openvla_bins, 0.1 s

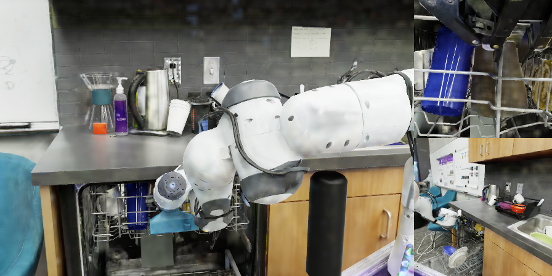R -129 205 1346, -14 27 95, 99 -5 16, 26. Camera 382, 0 -97 -25

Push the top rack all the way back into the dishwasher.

130 129 117 128 128 128 195
